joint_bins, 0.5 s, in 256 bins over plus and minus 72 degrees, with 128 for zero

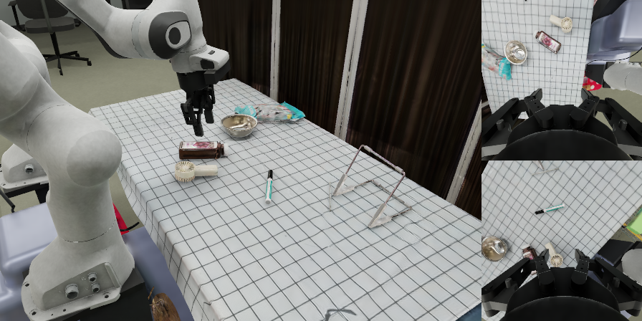R joints 15 -30 9 -163 -2 139 34, 341 -120 214, 13 -6 -99, -80 -59 -7, 57. L joints -1 -41 0 -153 -1 113 44, 336 243 320, 3 -2 -100, -100 -1 -3, 85. Camera -57 -878 653, 47 70 -54, 83 -56 0

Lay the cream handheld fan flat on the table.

131 146 138 129 118 147 127 174 128 128 128 128 128 128 128 255
